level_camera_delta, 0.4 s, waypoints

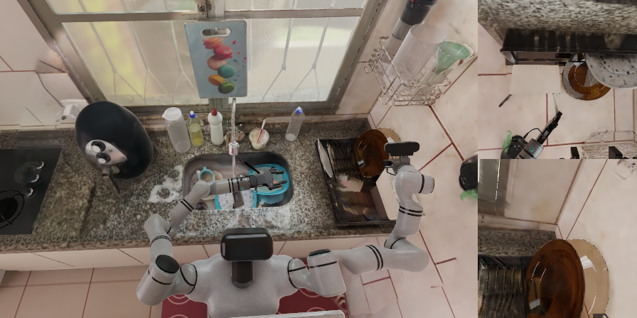R 626 878 542, 35 67 66, 93 -35 -14, 2. L 177 924 486, 98 0 18, -18 1 98, 40. Camera 1150, 0 85 53, 100 0 0

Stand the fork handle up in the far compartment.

R507531501502498502498 L500500500500500500501
